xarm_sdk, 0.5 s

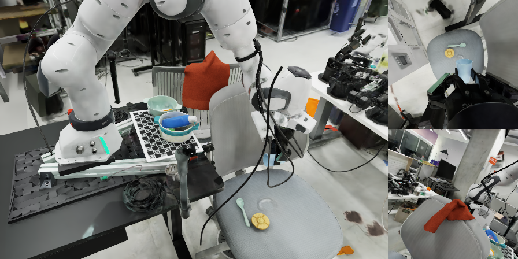R 571 -223 133, -3 0 -100, 26 97 -1, 42. Camera 46 -797 849, 27 73 -63, 94 -35 0
arm.set_servo_cartesian([570.7, -223.4, 132.6, -179.5, -1.8, 165.2])
arm.set_gripper_position(405)

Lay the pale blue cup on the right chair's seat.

arm.set_servo_cartesian([609.4, -214.9, -52.1, -182.6, 0.2, 159.7])
arm.set_gripper_position(22)
